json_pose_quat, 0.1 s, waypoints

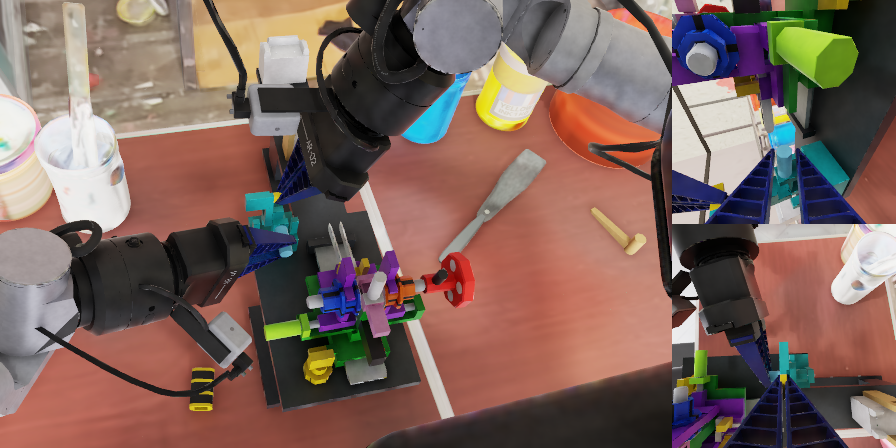R 426 63 268, 2 51 -86, 100 -4 0, 5. L 401 61 200, 17 -92 -34, 1 35 -94, 23. Camera 38 198 856, 49 -26 -83, -28 -95 14
{"right": {"position": [0.426, 0.063, 0.268], "rotation": [0.185, -0.696, -0.667, -0.191], "gripper": 0.005}, "left": {"position": [0.401, 0.061, 0.200], "rotation": [0.073, -0.043, 0.818, -0.569], "gripper": 0.023}}

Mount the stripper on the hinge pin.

{"right": {"position": [0.426, 0.063, 0.269], "rotation": [0.186, -0.697, -0.666, -0.191], "gripper": 0.000}, "left": {"position": [0.399, 0.070, 0.203], "rotation": [0.075, -0.044, 0.817, -0.570]}}
